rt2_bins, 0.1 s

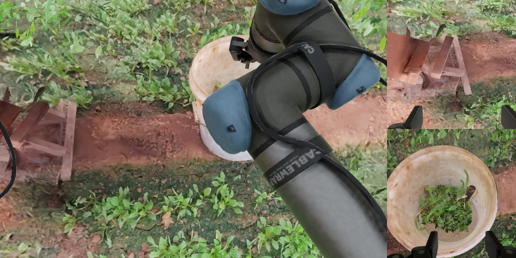R 556 -173 447, 38 -7 -92, -20 -98 0, 58. L 374 382 422, 47 -2 -88, -2 -100 2, 88. Camera 76 -52 1014, 50 2 -87, 5 -100 0

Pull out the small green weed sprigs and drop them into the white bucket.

0 125 127 131 128 128 128 87 128 128 128 128 128 128 0
